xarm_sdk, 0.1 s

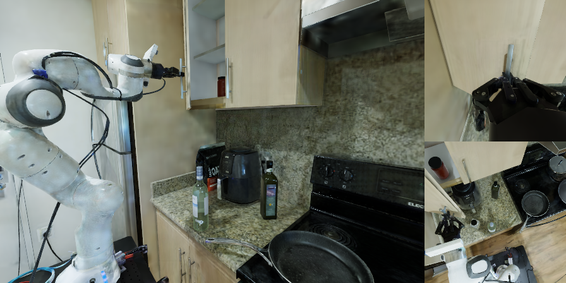R 470 170 763, 100 -3 -1, -3 -100 1, 13. Camera -39 -740 550, 61 78 -14, 79 -62 -2
arm.set_servo_cartesian([470.5, 169.9, 762.6, 140.9, -88.9, 37.3])
arm.set_gripper_position(128)

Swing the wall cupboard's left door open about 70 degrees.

arm.set_servo_cartesian([427.3, 212.2, 765.5, 167.1, -89.9, 11.2])
arm.set_gripper_position(0)
